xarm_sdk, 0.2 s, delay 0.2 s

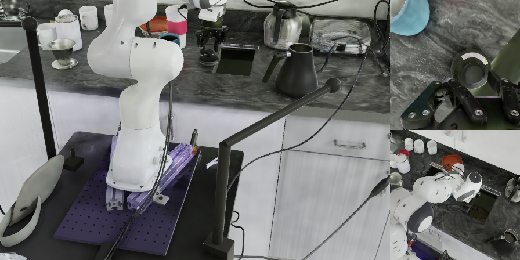R 570 -96 50, 13 10 -99, 62 -78 0, 54. Camera -1092 -395 807, 81 17 -56, 21 -98 0
arm.set_servo_cartesian([570.0, -96.5, 49.5, -179.9, -9.5, 38.4])
arm.set_gripper_position(520)

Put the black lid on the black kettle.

arm.set_servo_cartesian([573.8, -95.9, 39.9, -180.0, -9.8, 38.7])
arm.set_gripper_position(138)
